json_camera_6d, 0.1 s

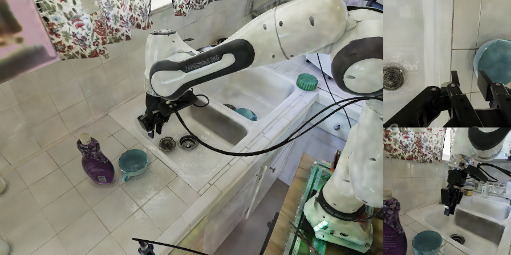R -128 17 854, -15 78 60, -66 38 -65, 30. Camera 761, 0 -68 -73
{"arm": {"position": [-0.128, 0.017, 0.854], "rotation": [0.739, 0.494, -0.459, -0.658, 0.378, -0.652], "gripper": 0.030}}

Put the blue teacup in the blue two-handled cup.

{"arm": {"position": [-0.152, 0.033, 0.859], "rotation": [0.722, 0.503, -0.476, -0.677, 0.369, -0.637], "gripper": 0.030}}
